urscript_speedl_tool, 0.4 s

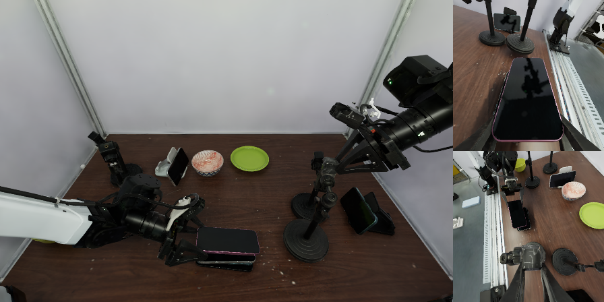R 226 291 313, -70 71 1, 19 17 97, 22. L -56 490 258, 89 44 -8, 4 -26 -97, 71. Camera 583, 0 63 77, 100 0 0

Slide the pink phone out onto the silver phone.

speedl(in_tool([-0.034, 0.006, 0.039, 0.00, 0.00, 0.01]), a=5) # right
rq_move(255) # right
speedl(in_tool([-0.054, -0.016, 0.022, 0.09, -0.03, 0.25]), a=5) # left
rq_move(173) # left
